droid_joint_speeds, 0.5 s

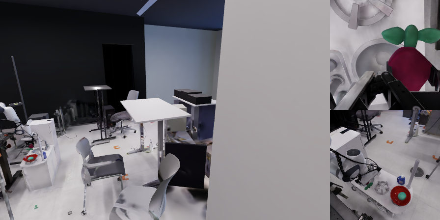R joints 9 67 4 -104 3 172 -79, 536 135 106, 0 7 -100, -100 7 1, 52. Camera 1701 -2615 1276, 31 91 -26, 95 -32 0

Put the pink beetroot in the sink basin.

[0.07, 0.26, 0.06, 0.37, -0.12, -0.06, -0.17, 0.85]
